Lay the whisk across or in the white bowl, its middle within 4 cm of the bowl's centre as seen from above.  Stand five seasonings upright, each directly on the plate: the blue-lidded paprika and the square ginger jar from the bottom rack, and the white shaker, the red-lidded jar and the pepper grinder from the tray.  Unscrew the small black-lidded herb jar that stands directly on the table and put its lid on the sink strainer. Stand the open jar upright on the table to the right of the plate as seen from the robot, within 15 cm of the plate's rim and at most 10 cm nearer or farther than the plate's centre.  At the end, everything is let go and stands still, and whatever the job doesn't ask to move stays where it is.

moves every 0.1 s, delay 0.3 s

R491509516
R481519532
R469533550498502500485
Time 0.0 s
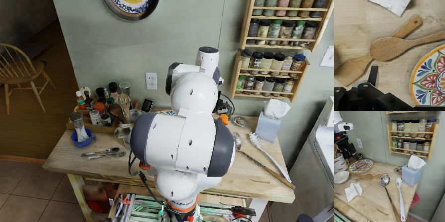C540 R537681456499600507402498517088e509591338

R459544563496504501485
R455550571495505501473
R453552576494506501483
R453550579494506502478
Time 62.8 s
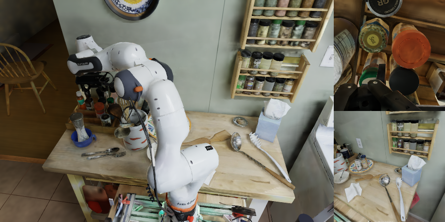C540 R405700520500600501400500494074e482612429

hold
hold
hold
R499514500
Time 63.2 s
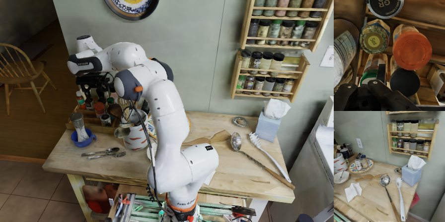C540 R405700519500600500400500494074e482612429

R499528499
R498541500
R496549502
R495548504
R494544505
R494530506
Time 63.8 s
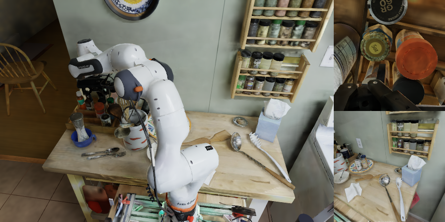C540 R406706518501600499400501494074e482612430

R493517506
R493508507502500500460
R493503507502500500460
R494503507502500500460
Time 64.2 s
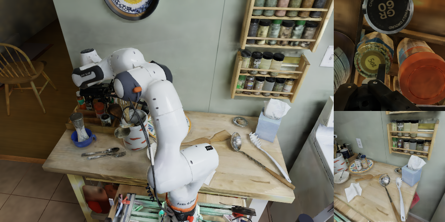C540 R406717517500600498400500494074e481615432

R494503507502500500460
R495503507502500500460
R495503507501500501460
R495503506501501501460
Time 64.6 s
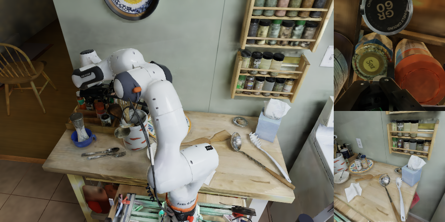C540 R406718517501600498400500493056e481616432

R496503504
R497503503
R498503502
R499503502
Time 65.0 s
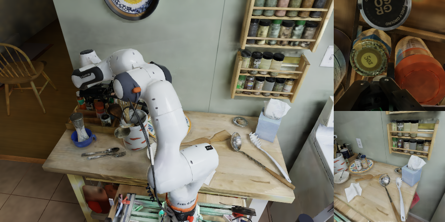C540 R405718518500600500400500493056e480616432

R499503502
R499503502
R499487499
R498471496
R497451495
R498433492
R501419489
